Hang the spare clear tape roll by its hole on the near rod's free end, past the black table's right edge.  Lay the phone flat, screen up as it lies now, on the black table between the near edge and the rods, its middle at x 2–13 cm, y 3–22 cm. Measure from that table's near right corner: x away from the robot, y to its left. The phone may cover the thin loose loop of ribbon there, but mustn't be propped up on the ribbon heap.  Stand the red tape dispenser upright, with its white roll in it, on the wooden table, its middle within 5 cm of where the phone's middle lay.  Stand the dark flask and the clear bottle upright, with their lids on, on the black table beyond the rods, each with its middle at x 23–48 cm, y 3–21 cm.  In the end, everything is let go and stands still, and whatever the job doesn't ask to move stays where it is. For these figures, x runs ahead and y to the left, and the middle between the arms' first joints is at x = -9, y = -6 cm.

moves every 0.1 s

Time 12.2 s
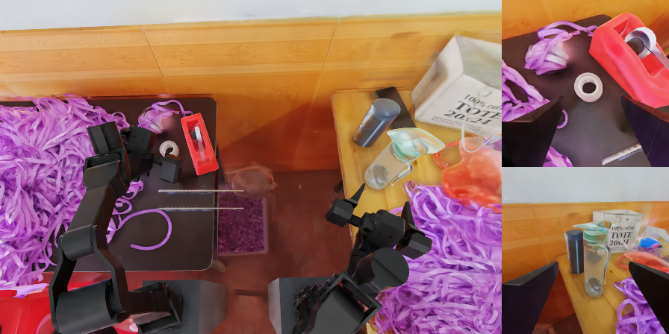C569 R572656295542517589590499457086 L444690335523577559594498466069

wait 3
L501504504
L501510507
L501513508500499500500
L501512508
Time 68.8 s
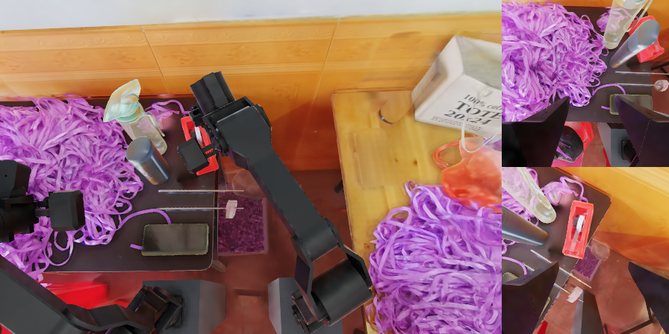C569 R487661329477590537585500553085 L412642289500589545600498504056

hold
hold
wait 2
R495504506500501500500
R487516520501503500500
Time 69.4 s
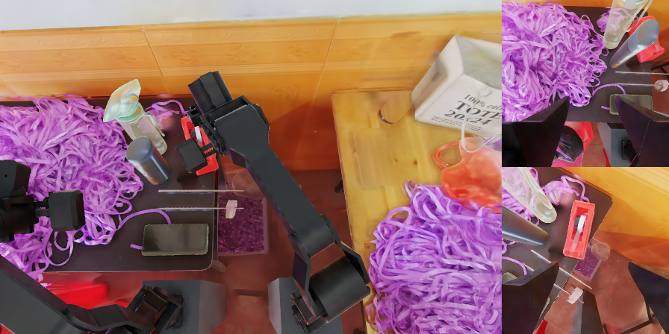C569 R485662331477590537585500553085 L412642289500589545600498504056

R476532534501506501500
R470542540501508501500
R472543536501508501500
R481531524501505501500
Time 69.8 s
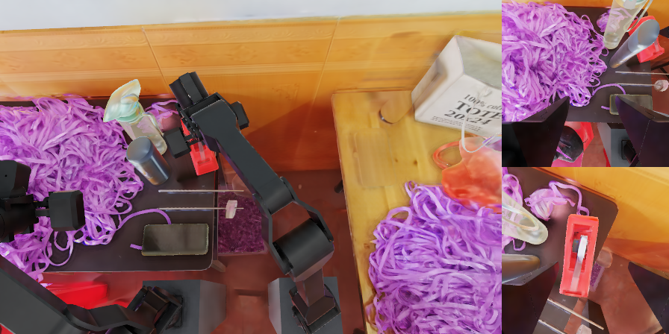C569 R475678344480590540590500544085 L412642289500589545600498504056

R492513511
R498501503
hold
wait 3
R497505497500500500486
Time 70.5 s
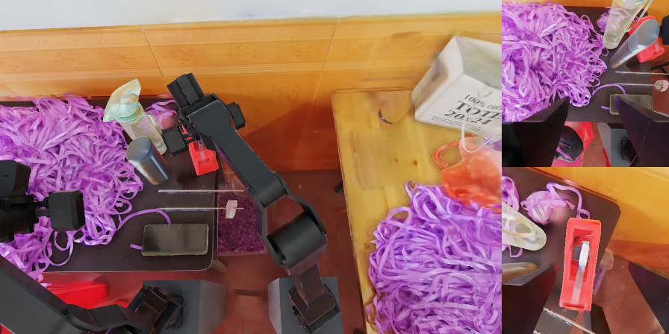C569 R473680346480589541590500543080 L412642289500589545600498504056

R494510494500500500486
R493512493
R493512494
R495510494
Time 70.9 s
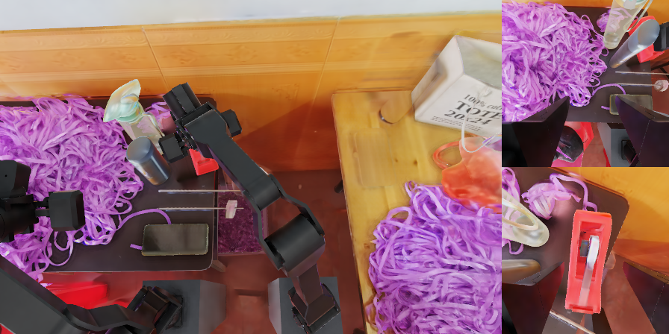C569 R471685343480589541590500544072 L412642289500589545600498504056

R497511498
R498514501
R499515503
R500515502
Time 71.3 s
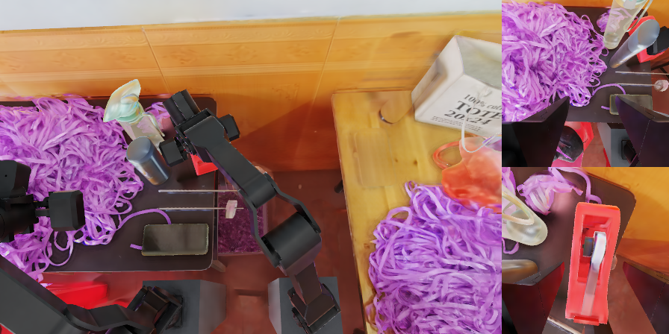C569 R470690343480589541590500544072 L412642289500589545600498504056

R499515502
R499515502
R499513502
R499510501
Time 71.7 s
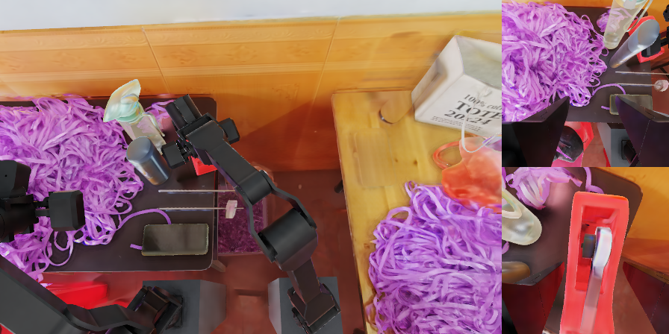C569 R470695344480589541590500544072 L412642289500589545600498504056

R499505501500500500470
R500502500500500500470
R501500500500500500483
R501501500500500499486
